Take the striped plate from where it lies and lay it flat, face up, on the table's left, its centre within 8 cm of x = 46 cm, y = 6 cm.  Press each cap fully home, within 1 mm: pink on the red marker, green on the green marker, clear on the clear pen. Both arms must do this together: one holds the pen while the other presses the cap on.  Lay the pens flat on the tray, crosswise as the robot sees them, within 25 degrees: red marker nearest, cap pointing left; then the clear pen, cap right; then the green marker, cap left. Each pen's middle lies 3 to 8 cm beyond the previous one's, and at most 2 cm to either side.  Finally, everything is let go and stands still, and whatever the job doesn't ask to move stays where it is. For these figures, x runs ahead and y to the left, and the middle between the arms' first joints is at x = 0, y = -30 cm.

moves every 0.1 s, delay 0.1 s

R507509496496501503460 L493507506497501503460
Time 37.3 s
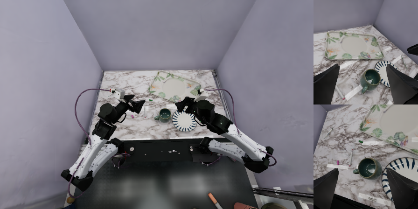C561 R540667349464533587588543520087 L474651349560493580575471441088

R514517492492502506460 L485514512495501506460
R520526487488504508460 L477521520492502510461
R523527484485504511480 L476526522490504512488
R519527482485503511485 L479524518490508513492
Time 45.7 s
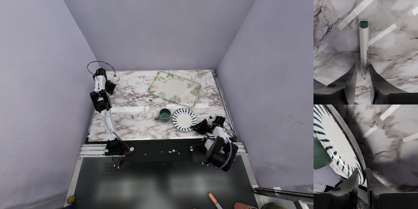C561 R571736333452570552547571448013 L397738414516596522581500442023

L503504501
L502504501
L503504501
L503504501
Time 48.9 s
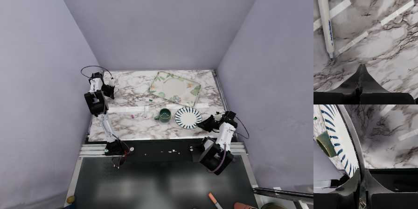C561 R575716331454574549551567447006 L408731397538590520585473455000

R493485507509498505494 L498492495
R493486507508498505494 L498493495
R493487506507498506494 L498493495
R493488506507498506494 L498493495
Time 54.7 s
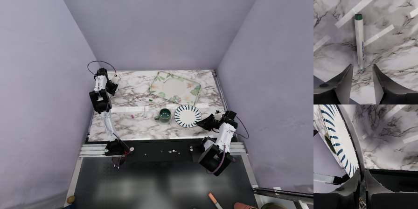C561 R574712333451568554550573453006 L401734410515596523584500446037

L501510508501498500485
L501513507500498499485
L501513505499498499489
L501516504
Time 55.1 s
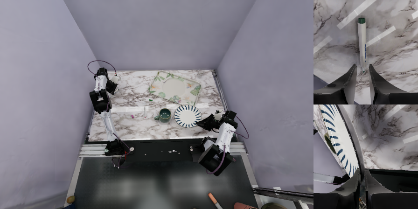C561 R574712333451568554550573453006 L401734412514596525584502446023

L502517504
L502516504
L502514504
L502512504
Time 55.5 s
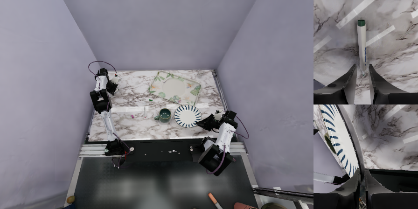C561 R574712333451568554550573453006 L401736412514596524584501445023

L501510504
L501510503
L501510503
L501510503
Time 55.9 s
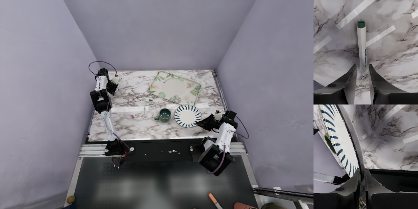C561 R574712333451568554550573453006 L401736412514596524584501445023

L501510502
L501507501
L500503500
L500503500
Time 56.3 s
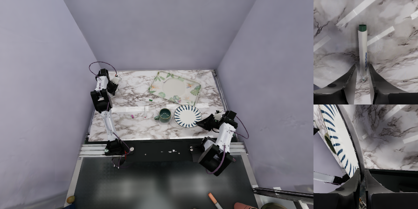C561 R574712333451568554550573453006 L402738413514596524585501447023

L500503500
L500503500
L500503500
L500503500
L500502500
L501503500
L500502500
L500502500
L500502500
L501502500499501500477
L500502500499501500477
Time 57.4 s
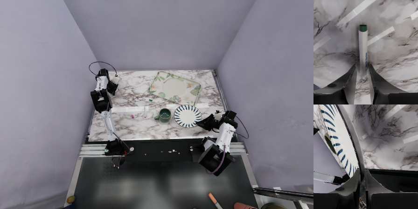C561 R574712333451568554550573453006 L402738413514596524585501448019

L500502500499501500485
L500502499499501500489
L500502498499501500489
L500502498499501500489
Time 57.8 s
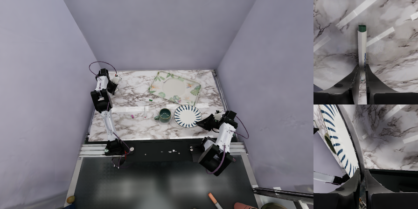C561 R574712333451568554550573453006 L402738414514596525585501448011

R498487501 L500494497500500500490
R497474501 L499485496502500500490
R486467506501499501494 L499478496503500501490
R473467508 L499471496504500501490
R463472509500499503494 L500464495505500501490
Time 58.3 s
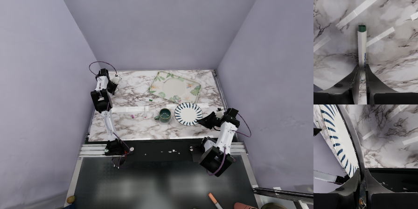C561 R572705334451568554551573455006 L402738414514596525585501447011

R461481513500502503494 L502459490504498497490
R465486523501506502494 L505453485504496493490
R466490532504508500494 L507447482504494489490
R476492534505510500494 L506447484504493489490
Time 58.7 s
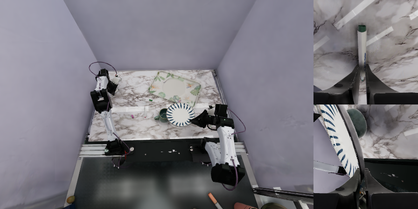C561 R558701333443569545553573456006 L403737412516596524585499447011

R476494538508511500494 L506449479504491488490
R474495542509511500494 L509454474503490486490
R468496545511510499494 L513458468502489484490
R472494540512508500494 L511458476504491487490
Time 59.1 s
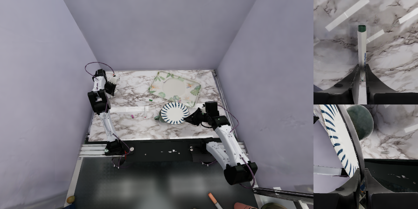C561 R548701335444571542553570452006 L404733406524594524587490452011

R471491543514510502494 L511459478505490487490
R468487546516510503494 L511460478506490486490
R461485549517509503494 L513462474505489485490
R465482544517507504494 L510462481506490487490
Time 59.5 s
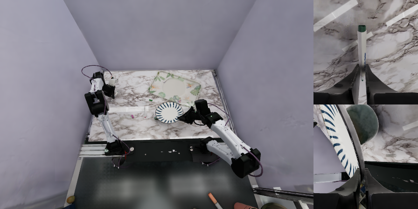C561 R538704339446574539555567449006 L407731397533592523589478459011

R464475547519508505494 L510462483507490487490
R462473549519509505494 L511463483507490487490
R455472550520508506494 L514465477506490485490
R461471546520508507494 L511465482506491487490
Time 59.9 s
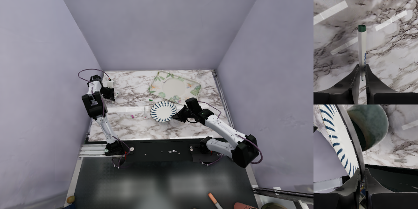C561 R528707343447576538557565450006 L410729390541588525589468466011

R460468547520508508494 L511465483506491487490
R458466548520508509494 L512466482506491486490
R449464551521507509494 L514467476505490484490
R458463546521507510494 L511467482505491488490
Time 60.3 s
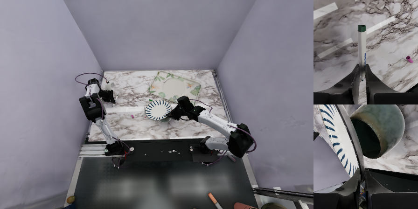C561 R518709347448577538558564449006 L412728384549583527587458473011

R468461541521507511494 L508467490506493491490
R467459542521508511494 L509468490507493490490
R457460545521507511494 L512470482506492487490
R446461548521506511494 L514470474504490485490
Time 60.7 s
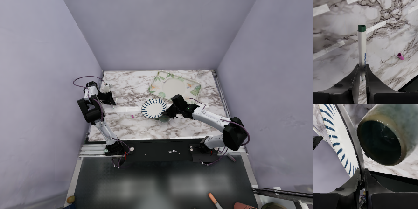C561 R511709351448577539558564450006 L414726379554579529584451478011

R455462543521506512494 L510469482505491488490
R467460539520507512494 L508469491506493491490
R466458540520507512494 L510470490506493490490
R456457544520507512494 L512472482505492487490
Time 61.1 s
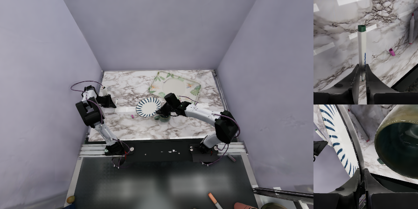C561 R501710354447576538559565452006 L416725373559574532581443484011

R458458542520507512494 L511472483504493489490
R455460540520506512494 L511471482505492488490
R466460535519507512494 L510471488505493490490
R458458540519507512494 L514472480504492487490
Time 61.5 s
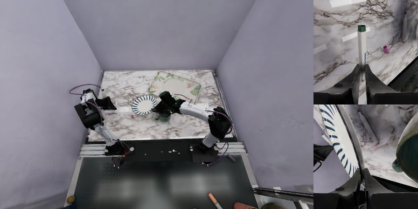C561 R493710358446575539559566453006 L418724368563570535577437488011

R452458543519507512494 L513472478504491485490
R444457546519507513494 L515472473503490483490
R456458539519507512494 L512472481504492487490
R469460532518507512494 L511473488504494490490
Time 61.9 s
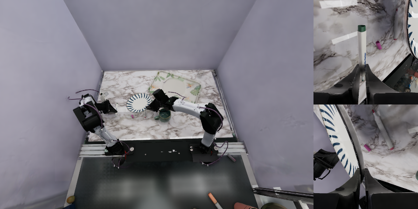C561 R481709363445574539558568455006 L420723361567563539570429494011

R468460533517507511494 L513472487504494489490
R458457539518507512494 L515473479503492486490
R446457543518507512494 L517473471502490483490
R454458537518507512494 L514474476503492485490
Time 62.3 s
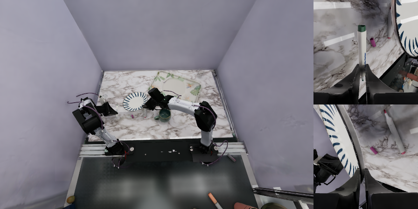C561 R474710367444573540558569456006 L422722357569558543565424498011

R456459534517507511494 L515473478504492485490
R456459535516507511494 L516473477504493485490
R449458540516507511494 L517473472504491483490
R457458537516507511494 L515474478504492486490
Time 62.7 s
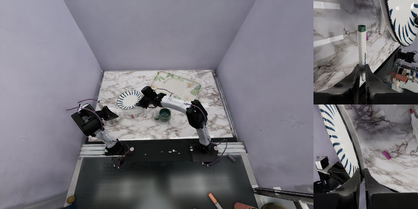C561 R462710371443572540557570457006 L425721350573550547555417504011

R459462534516507511494 L515474478504492486490
R459466532516507510494 L516474477504492486490
R452468536516507511494 L517474473504491484490
R459466533516507511494 L514475479504492486490
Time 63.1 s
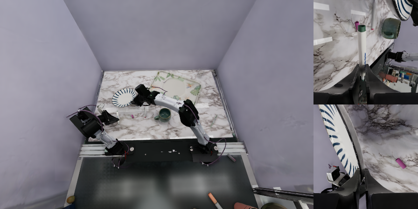C561 R451711376441571540557571459006 L427720342575542551545411508011

R467476529515507511494 L514475480504492486490
R473484526515507510494 L515475479503491485490
R471490529516507511494 L516477474502490483490
R472482529517507512494 L514478480501491485490
